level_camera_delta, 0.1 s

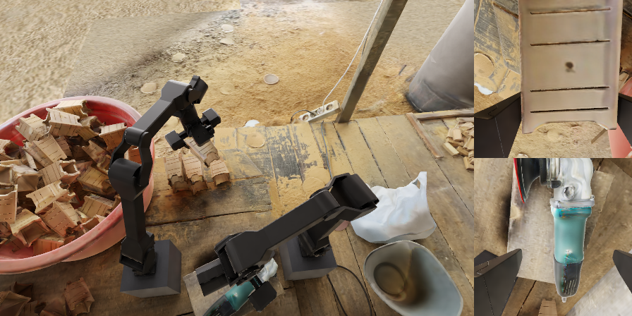R 3 747 117, 1 100 0, 61 -1 -79, 86. L -154 685 549, 5 99 11, -81 11 -57, 74. Camera 1009, -2 83 56, 100 2 0

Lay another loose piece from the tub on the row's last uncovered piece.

R500500500500500500500 L528540543496524504459
